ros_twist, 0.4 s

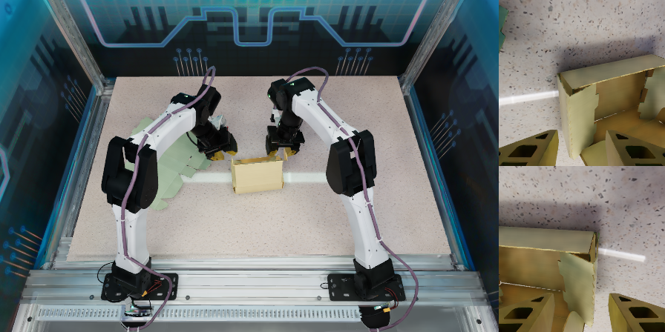R 381 -81 79, -17 16 -97, 11 -98 -18, 36. L 369 78 93, -3 -43 -90, 11 -90 42, 33. Camera -167 7 946, 50 0 -86, 0 -100 0

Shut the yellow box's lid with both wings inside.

right_twist: {linear: {x: -0.013, y: 0.011, z: -0.047}, angular: {x: -0.25, y: -0.04, z: 0.02}}
right_gripper: {position: 0.036}
left_twist: {linear: {x: 0.001, y: 0.001, z: 0.005}, angular: {x: -0.01, y: 0.00, z: 0.01}}
left_gripper: {position: 0.034}
